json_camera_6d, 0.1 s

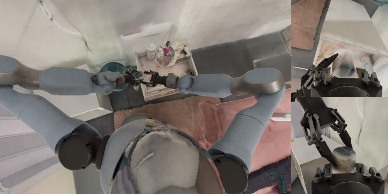R -31 -128 946, -87 -20 46, 29 -94 15, 57. L -36 -133 921, 52 -24 82, -58 -81 13, 67. Camera 1684, 0 -16 -99
{"right": {"position": [-0.031, -0.128, 0.946], "rotation": [-0.404, -0.263, -0.876, 0.294, -0.944, 0.148], "gripper": 0.057}, "left": {"position": [-0.036, -0.133, 0.921], "rotation": [-0.630, 0.538, 0.560, -0.576, -0.807, 0.128], "gripper": 0.067}}

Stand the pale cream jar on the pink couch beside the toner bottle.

{"right": {"position": [-0.028, -0.129, 0.947], "rotation": [-0.406, -0.263, -0.875, 0.295, -0.944, 0.147], "gripper": 0.015}, "left": {"position": [-0.052, -0.125, 0.901], "rotation": [-0.630, 0.543, 0.555, -0.579, -0.805, 0.130], "gripper": 0.066}}
